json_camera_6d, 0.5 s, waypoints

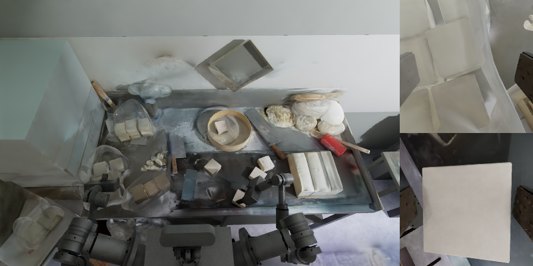R 238 363 1329, -43 47 77, 46 -62 64, 78. L -503 268 1299, -5 -2 100, 100 -3 4, 78. Camera 1400, 1 -52 -85
{"right": {"position": [0.238, 0.363, 1.329], "rotation": [-0.774, -0.631, -0.050, 0.463, -0.618, 0.635], "gripper": 0.078}, "left": {"position": [-0.503, 0.268, 1.299], "rotation": [-0.028, -0.999, -0.025, 0.999, -0.029, 0.044], "gripper": 0.078}}

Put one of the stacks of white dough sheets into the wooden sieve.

{"right": {"position": [0.236, 0.370, 1.331], "rotation": [-0.790, -0.608, -0.077, 0.480, -0.693, 0.538], "gripper": 0.078}, "left": {"position": [-0.503, 0.268, 1.299], "rotation": [-0.027, -0.999, -0.025, 0.999, -0.028, 0.044], "gripper": 0.078}}
